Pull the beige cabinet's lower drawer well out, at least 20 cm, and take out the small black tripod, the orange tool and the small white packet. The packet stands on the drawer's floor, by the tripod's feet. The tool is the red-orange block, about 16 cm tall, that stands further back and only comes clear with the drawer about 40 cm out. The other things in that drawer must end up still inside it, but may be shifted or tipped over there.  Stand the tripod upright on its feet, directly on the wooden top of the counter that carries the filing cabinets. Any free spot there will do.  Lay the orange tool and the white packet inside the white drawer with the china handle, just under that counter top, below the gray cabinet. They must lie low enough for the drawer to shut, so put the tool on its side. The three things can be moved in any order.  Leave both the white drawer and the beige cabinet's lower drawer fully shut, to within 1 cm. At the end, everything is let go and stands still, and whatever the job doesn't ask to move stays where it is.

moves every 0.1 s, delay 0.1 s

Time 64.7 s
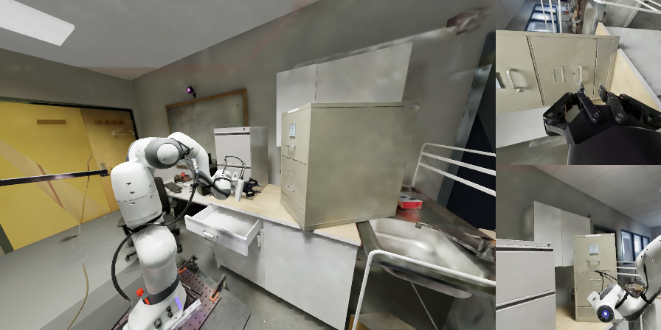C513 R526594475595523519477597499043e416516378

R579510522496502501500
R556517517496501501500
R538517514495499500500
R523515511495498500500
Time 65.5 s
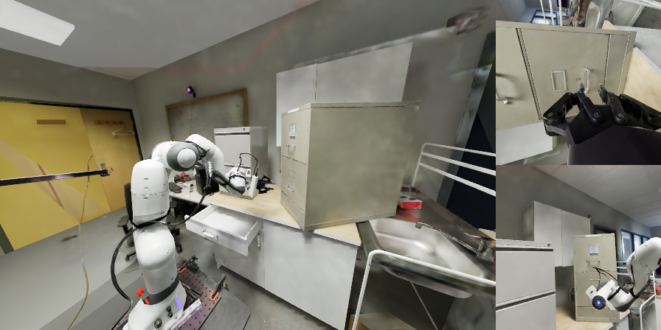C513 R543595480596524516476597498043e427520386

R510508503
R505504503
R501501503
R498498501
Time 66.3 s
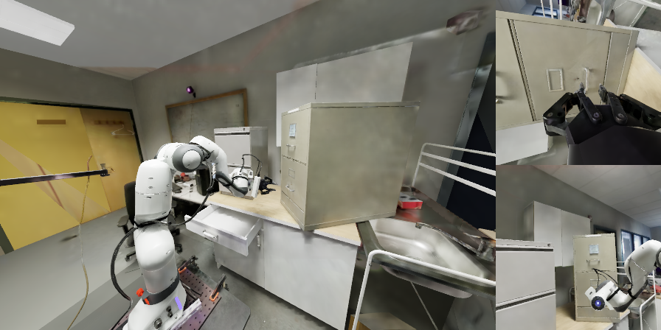C513 R546597482596525516476597495043e430521388

R498498497
R498498497
R498498497
R498498497
R498499497
R498500497
R498501497
R498501498
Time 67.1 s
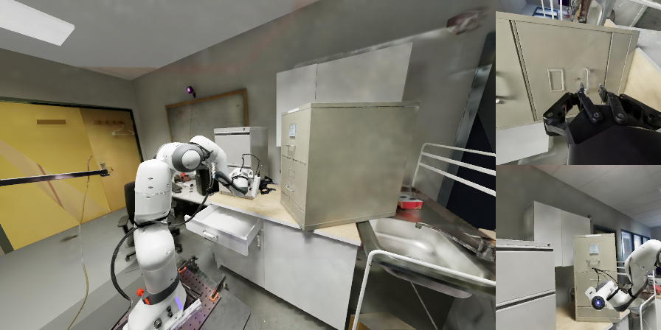C513 R546597481596524516476597495043e430521387

R499501498
hold
hold
hold
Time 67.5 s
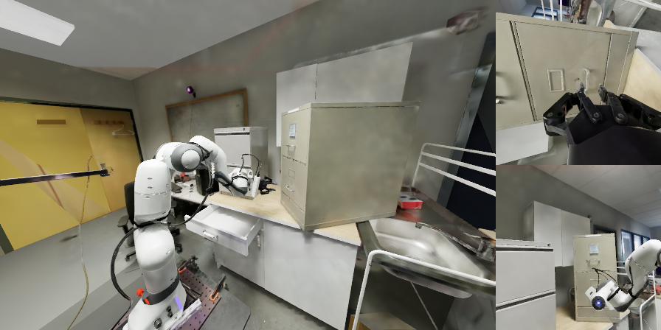C513 R546597481596525516476597495043e430521387

hold
R516505504
R532509509
R546514514
R557518521
R560521525
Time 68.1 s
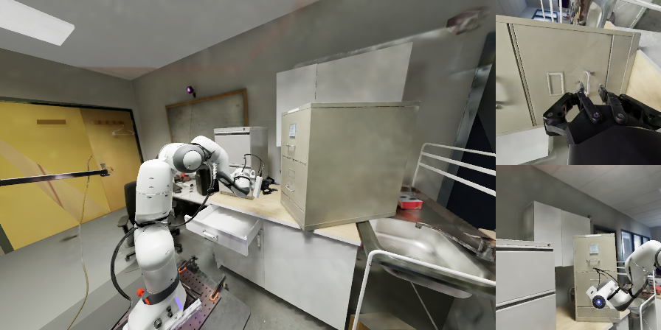C513 R553598480596525514476597496043e433523389

R559522526500499499500
R548519525
R538515522
R530512520
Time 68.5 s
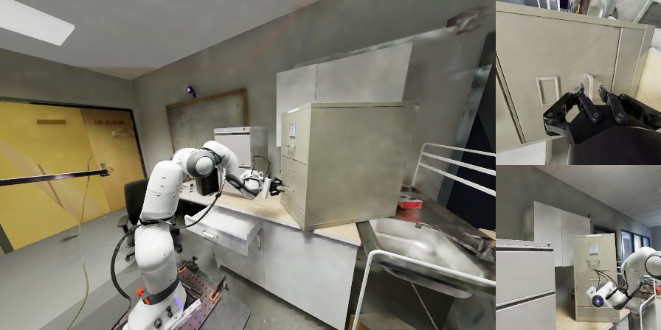C513 R565602483596525513475597497042e441528394

R526509517
R521507515
R516506512
R512506511499498499460
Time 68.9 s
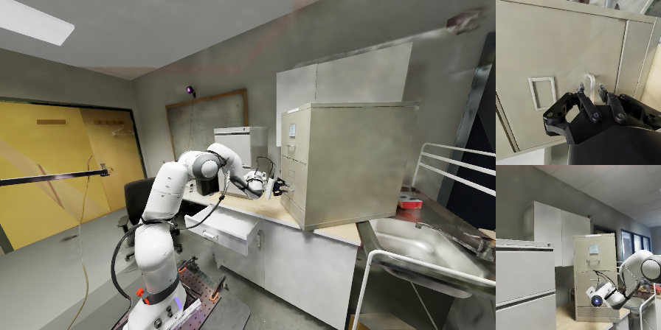C513 R570603485596525514476597498042e445532396

R509506511499498499460
R508506510499498499461
R508506510499498499471
R508503509499498499481
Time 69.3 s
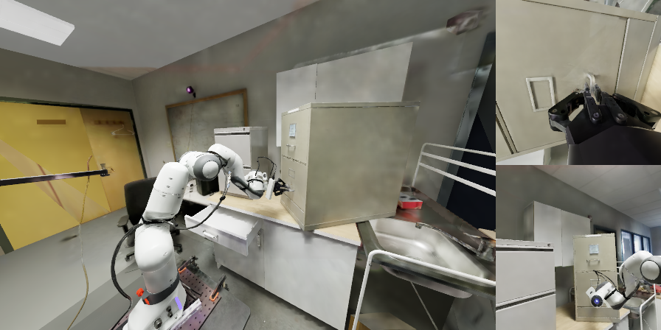C513 R570605486596525514475597497011e446532397

R507499508500499499490
R507499507500499499490
R507499507500499499490
R507499508
R507499507
R507499508
R507499508
R507499507
R507499507
R507499507
R507499507
R507499507
R507499507
R507499507
R507499507
R507499507
R507499507
R507499507
R507499507
R507499507
R498498506
R490498505
R471498502
R451498498
R429498495
R409498491
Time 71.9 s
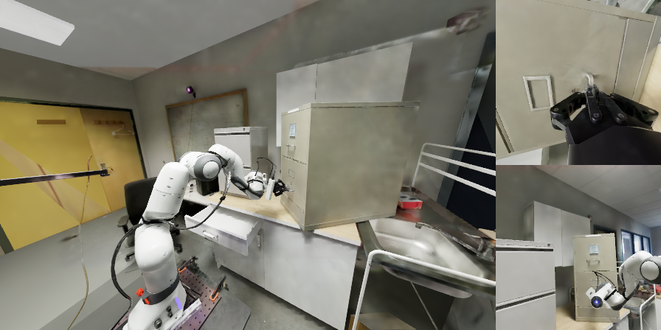C513 R569605485596524514476597496011e445532396

R395499489
R386499488
R383499487502498501490
R382499487502498501490
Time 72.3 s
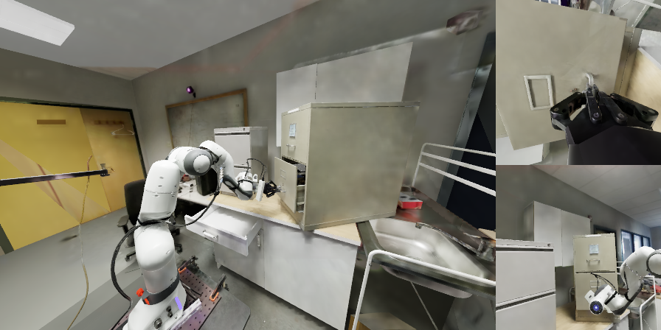C513 R548605482596523513477597495011e434524392

R383499488502497501490
R385499488502497501490
R387499489502497501490
R389499489502497501490
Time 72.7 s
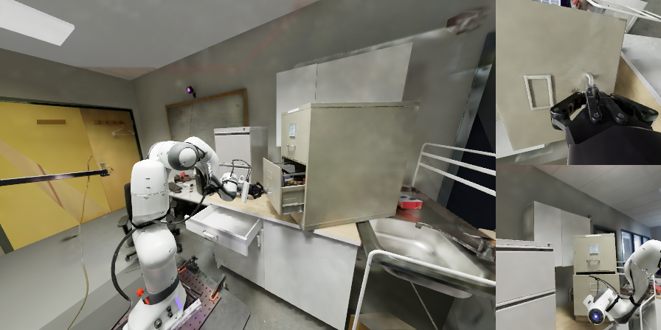C513 R525605478596524512477597495011e421518385

R390499490502496501490
R391499490502496501490
R392499491502496501490
R393499491502496500490
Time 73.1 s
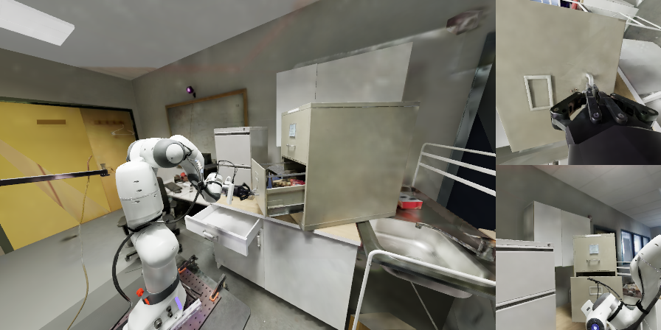C513 R502605474596524511476597495011e411515378

R396499492502495500490
R400499492502495500490
R413499495502495500490
R425499497502495500490
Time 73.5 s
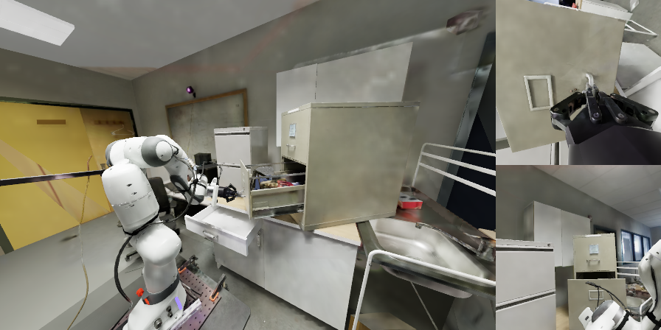C513 R479605470597524511477597495011e402514372

R437499499502495501490
R444499500502495501490
R457499502502496501490
R466499504502496501490
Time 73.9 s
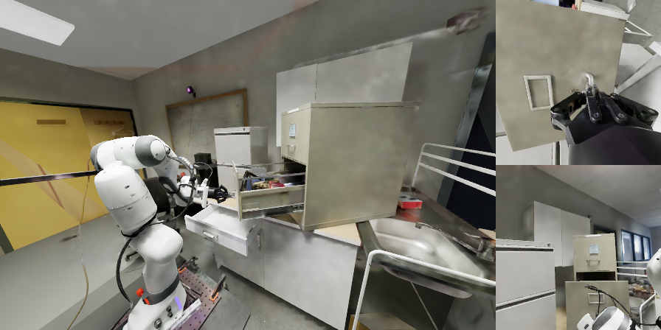C513 R468605468596524512477597495011e399514368

R473499505502496501490
R477499506502496501490
R479499506502496500490
R479499506502496500490
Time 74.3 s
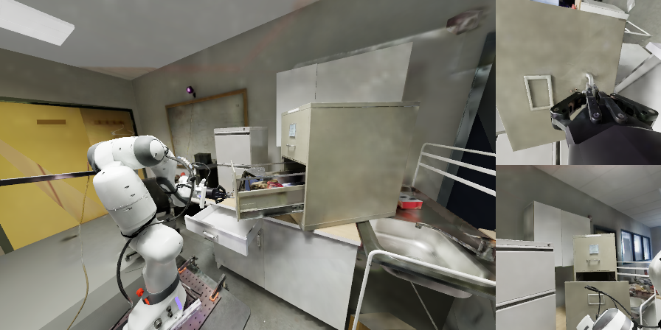C513 R467605468596524512477597495011e398514367

R479499506502496500490
R479499506502496500490
R479499506502496500490
R477499506502496500532
R476499506502496500532
R468499504502497500530
R469498496502499500521
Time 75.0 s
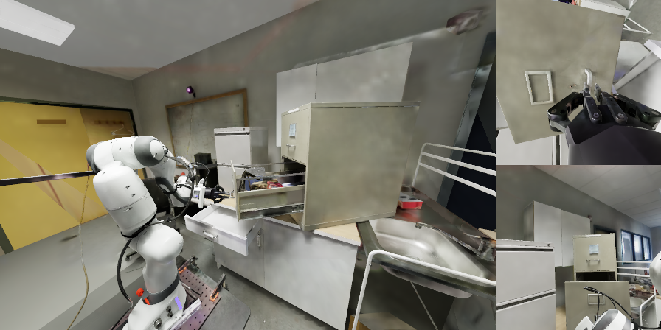C513 R463605470596524515477597494026e397514367

R480498491502502500511
R489496489502503499500
R497495488502504499500
R500495488502504499500
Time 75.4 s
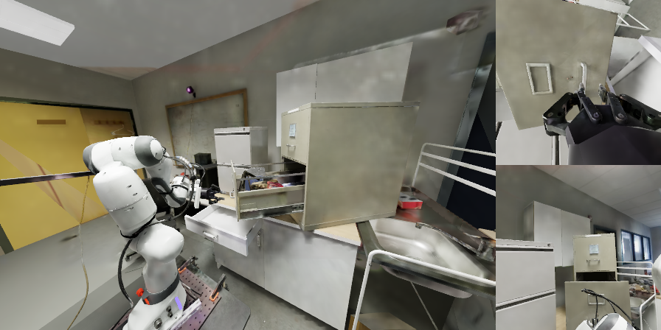C513 R456606472595525518476597494042e397514367

R500495488502504499500
R500494488502504499500
R500495490501503499500
R499496493
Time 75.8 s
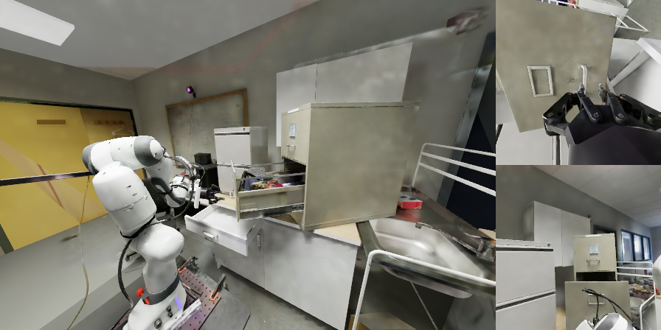C513 R456605470596525516476597495042e396514366

R499499495
R500500497
R500501498
hold
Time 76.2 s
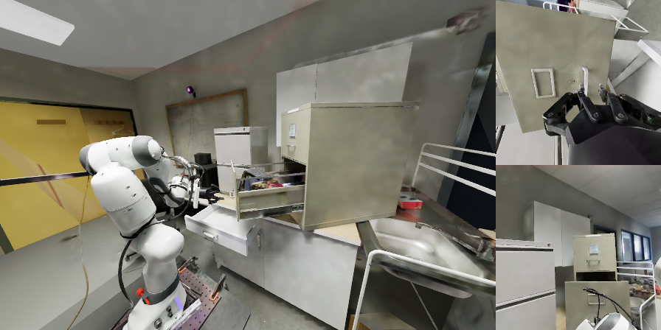C513 R456604469596524515476597496042e396514365

hold
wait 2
R493483500502500501500
R486466499503501503500
R487447499508506510500
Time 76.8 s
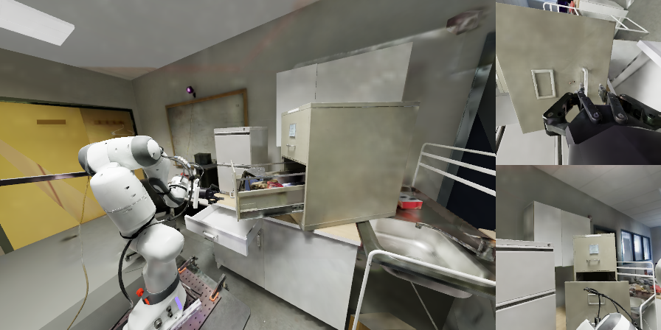C513 R456603468596524515476597497042e395514363

R491433500513509516500
R497425502517511522507
R502425505520512525507
R504427506521512527508
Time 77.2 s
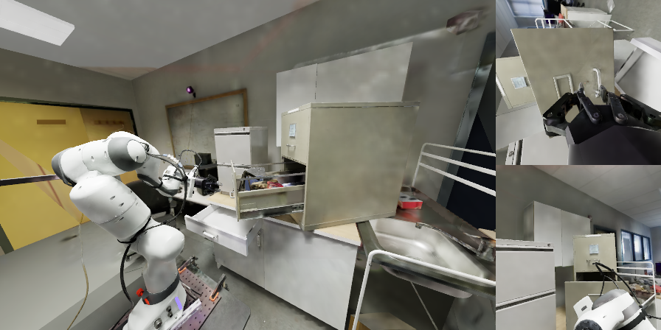C513 R452583466592539507460590518049e391516350

R505430508521512527500
R505432509521512527505
R506433510520513527500
R509435509519514527505
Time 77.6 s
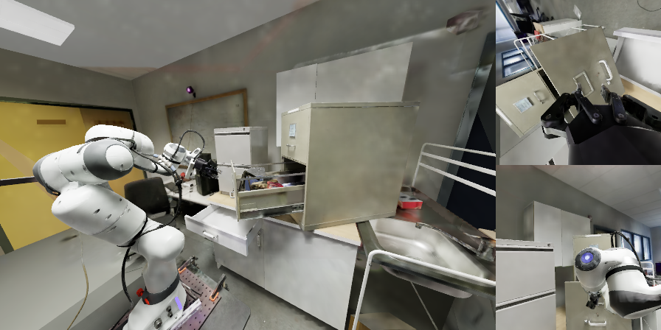C513 R452562466579561508443569545055e391517342

R513437509518514526500
R523445510515514526505
R533452511513514525500
R548466514510513524500
